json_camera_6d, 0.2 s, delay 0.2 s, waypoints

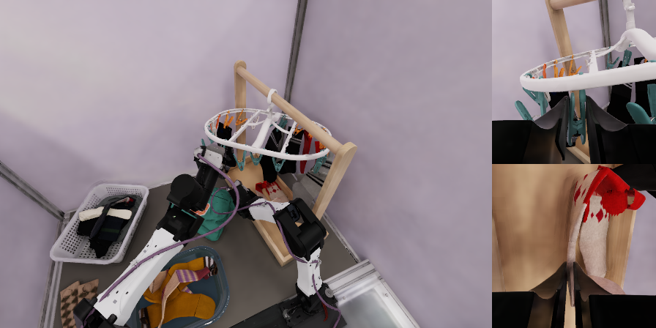R 70 174 1006, 27 -13 95, 59 -76 -27, 4. L -73 -47 653, 32 -87 37, 94 33 -4, 17. Camera 916, 0 -68 -73
{"right": {"position": [0.070, 0.174, 1.006], "rotation": [-0.760, -0.637, 0.129, 0.591, -0.760, -0.270], "gripper": 0.004}, "left": {"position": [-0.073, -0.047, 0.653], "rotation": [0.093, -0.359, -0.929, 0.942, 0.335, -0.035], "gripper": 0.017}}

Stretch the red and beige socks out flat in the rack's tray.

{"right": {"position": [0.069, 0.175, 1.004], "rotation": [-0.760, -0.638, 0.128, 0.593, -0.760, -0.266], "gripper": 0.016}, "left": {"position": [-0.073, -0.047, 0.653], "rotation": [0.095, -0.362, -0.927, 0.944, 0.329, -0.032], "gripper": 0.012}}
